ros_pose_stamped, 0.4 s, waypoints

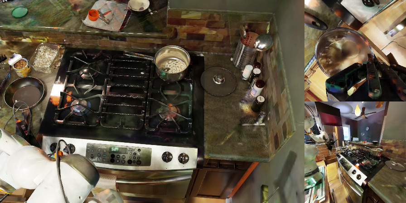R 239 391 296, 16 12 -98, -71 -68 -20, 4. Camera -189 -244 1551, 53 8 -85, 13 -99 -1
pose: {position: {x: 0.2393, y: 0.3911, z: 0.2956}, orientation: {x: -0.915, y: 0.390, z: -0.049, w: 0.088}}
gripper: {position: 0.0043}

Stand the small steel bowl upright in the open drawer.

pose: {position: {x: 0.2220, y: 0.4866, z: 0.1503}, orientation: {x: -0.929, y: 0.355, z: -0.035, w: 0.096}}
gripper: {position: 0.0005}
